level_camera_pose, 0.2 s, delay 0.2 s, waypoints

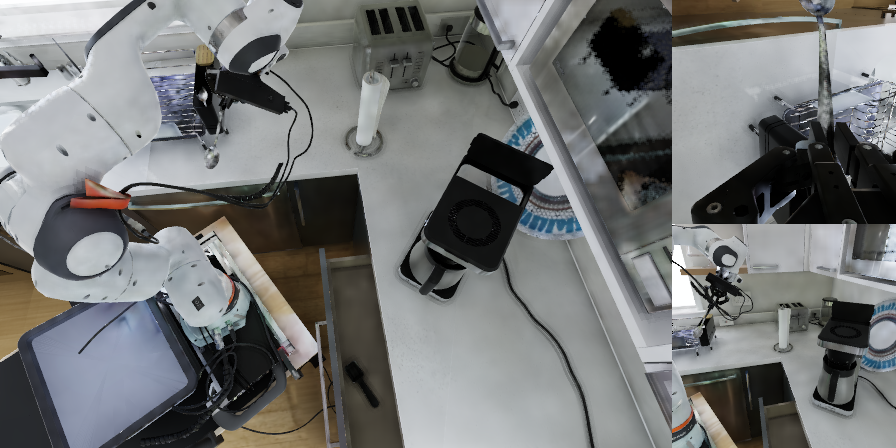R -275 632 608, -55 83 8, -83 -55 -8, 14. Camera 1008, 0 92 40, 100 0 0
R431658402445583508417445492014

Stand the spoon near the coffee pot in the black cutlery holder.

R408653433445583505446469421000
